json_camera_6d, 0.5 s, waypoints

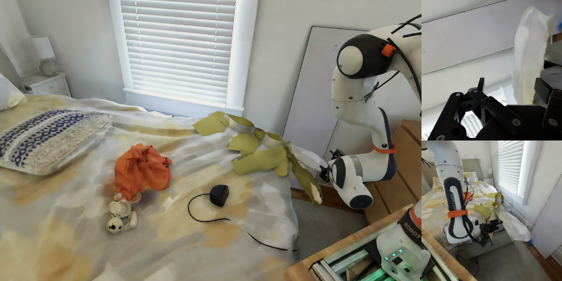R 552 89 1048, 16 -34 93, -36 85 37, 84. Camera 712, 4 -83 -56
{"arm": {"position": [0.552, 0.089, 1.048], "rotation": [0.918, 0.397, -0.013, -0.364, 0.853, 0.374], "gripper": 0.084}}

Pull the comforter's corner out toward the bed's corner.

{"arm": {"position": [0.552, 0.161, 1.135], "rotation": [0.915, 0.384, 0.126, -0.397, 0.797, 0.455], "gripper": 0.084}}
